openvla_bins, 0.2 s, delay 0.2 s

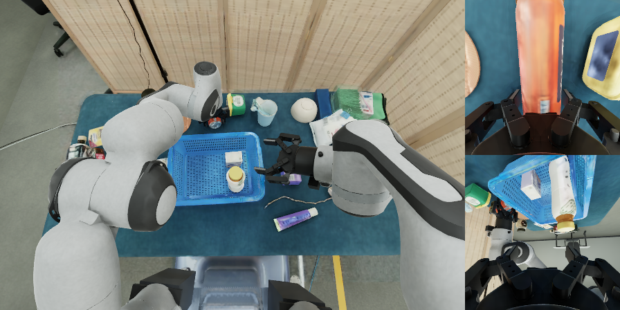R 85 1 622, -82 -11 56, -35 88 -33, 82. L -79 -145 959, 1 36 93, 97 -21 7, 68. Camera 858, -1 -36 -93

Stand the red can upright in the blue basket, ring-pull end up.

128 128 128 129 129 128 246 128 128 128 128 128 128 205
